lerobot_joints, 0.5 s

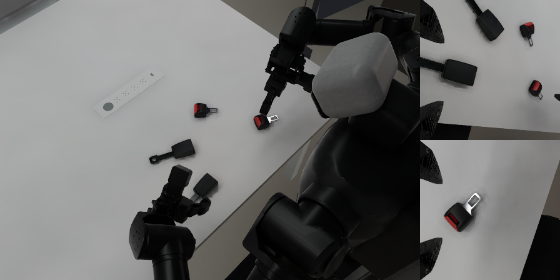R joints -53 -49 60 -93 49 -69 69, 400 -228 101, 9 2 -100, -31 95 -1, 78. L joints 12 60 -12 -123 20 31 -44, 346 175 106, 22 -67 -71, -95 -31 0, 82. Camera -40 489 1216, 37 -37 -85, -70 -71 0
{"right_j1.pos": -52.8, "right_j2.pos": -49.0, "right_j3.pos": 60.3, "right_j4.pos": -93.1, "right_j5.pos": 48.6, "right_j6.pos": -68.8, "right_j7.pos": 69.2, "right_grip.pos": 84, "left_j1.pos": 11.8, "left_j2.pos": 60.0, "left_j3.pos": -11.5, "left_j4.pos": -123.3, "left_j5.pos": 19.8, "left_j6.pos": 30.7, "left_j7.pos": -43.6, "left_grip.pos": 88}

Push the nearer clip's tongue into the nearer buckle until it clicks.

{"right_j1.pos": -61.1, "right_j2.pos": -38.6, "right_j3.pos": 64.6, "right_j4.pos": -82.3, "right_j5.pos": 69.3, "right_j6.pos": -89.0, "right_j7.pos": 47.5, "right_grip.pos": 83, "left_j1.pos": 1.8, "left_j2.pos": 56.8, "left_j3.pos": -20.7, "left_j4.pos": -117.3, "left_j5.pos": 13.8, "left_j6.pos": 28.0, "left_j7.pos": -49.9, "left_grip.pos": 83}
